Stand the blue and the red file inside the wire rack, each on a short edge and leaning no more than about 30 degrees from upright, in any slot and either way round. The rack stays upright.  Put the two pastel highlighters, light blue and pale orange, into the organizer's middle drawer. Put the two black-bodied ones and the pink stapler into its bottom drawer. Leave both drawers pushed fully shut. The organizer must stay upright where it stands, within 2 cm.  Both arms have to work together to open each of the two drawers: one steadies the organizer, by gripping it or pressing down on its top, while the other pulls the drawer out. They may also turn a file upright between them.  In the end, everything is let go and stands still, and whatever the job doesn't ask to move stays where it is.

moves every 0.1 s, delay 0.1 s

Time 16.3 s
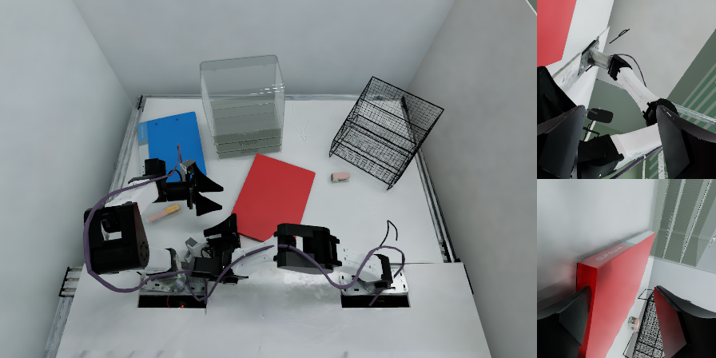C561 R470731338485537592495407536062 L465698345596522520514407534070

R499498502501500501481
R500497502501500501486
R501496502
R501496502
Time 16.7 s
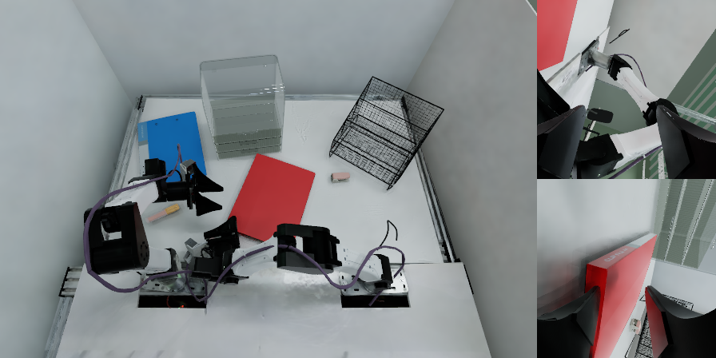C561 R469732337483537591495407537044 L465698345596522520514407534070

R501495502
R502496502
R502496502502501499484
R502496502502501499484
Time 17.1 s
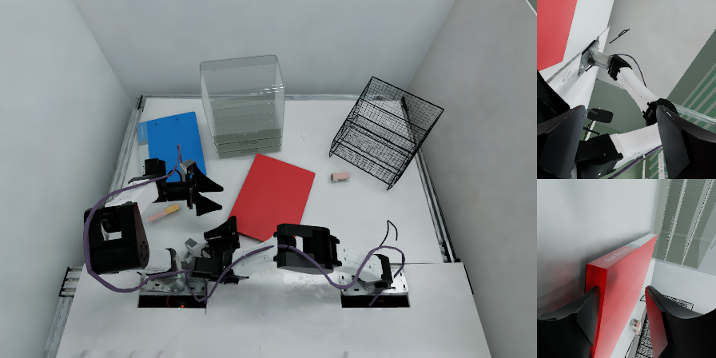C561 R469732337483537591495407537040 L465698345596522520514407534070

R502497501502501499474
R502498500501501500485
R502499498501501500475
R501500497501501500485
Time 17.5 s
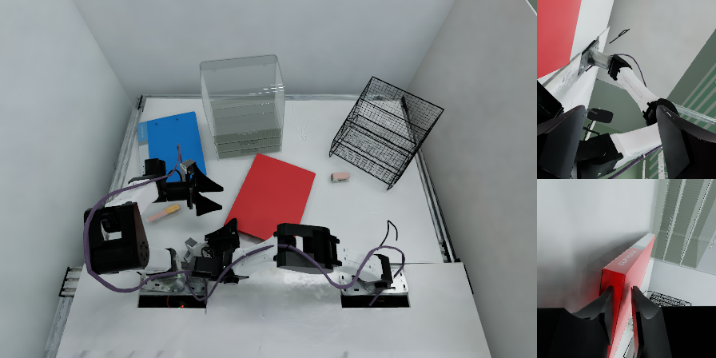C561 R470731338484536592495407536011 L465698345596522520514407534070

R501501497500500500491
R498506495497499501493
R497508494496498501494
R497509494495498501494
